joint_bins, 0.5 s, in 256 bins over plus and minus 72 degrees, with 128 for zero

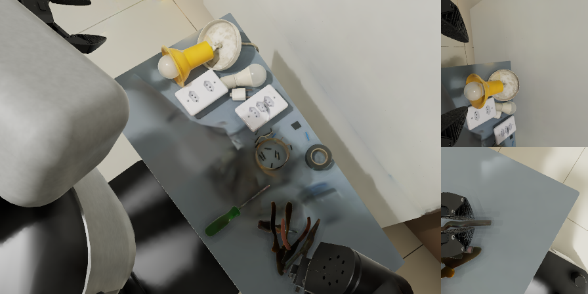R joints -86 -62 124 -107 74 -46 27, 291 -319 18, 1 0 -100, -49 87 0, 10. L joints 56 6 50 -160 28 50 -33, 264 352 244, 78 -18 -59, -23 -97 0, 92. Camera 151 -201 971, 18 24 -95, 79 -61 0

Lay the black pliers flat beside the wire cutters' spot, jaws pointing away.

116 119 126 120 122 116 131 0 128 128 128 128 128 128 128 255
